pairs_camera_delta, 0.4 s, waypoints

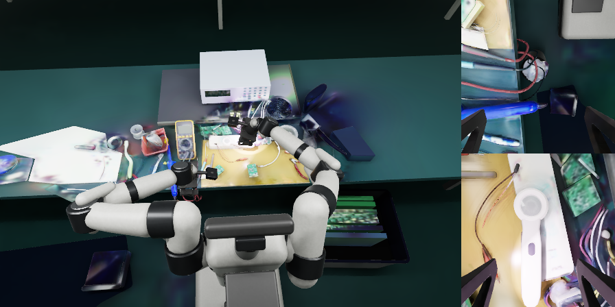R 50 -78 1277, -42 30 85, 18 -90 41, 75. L -159 124 1121, 0 48 88, 6 88 -48, 89. Camera 1169, 0 -51 -86

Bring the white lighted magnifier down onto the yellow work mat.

R: position x=-11 y=+25 z=+40 rotation rx=-0.1 ry=+0.0 rz=+0.0 grip=-25 | L: position x=+0 y=+0 z=+0
